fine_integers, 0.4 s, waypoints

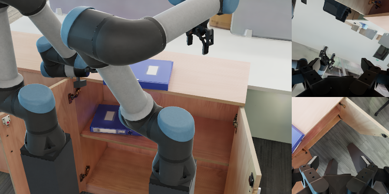R 333 -249 740, 3 -2 -100, -67 -75 -1, 85. L 319 91 608, 16 -98 9, 90 10 -42, 85. Camera -902 -421 1336, 80 24 -55, 29 -96 0
33282,-24866,73959,29290,-11186,581,8499,31869,9107,60819,7838,14737,-14614,8491

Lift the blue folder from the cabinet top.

33273,-24862,73945,29290,-11186,575,8499,32306,9677,59961,6953,15213,-14714,8490
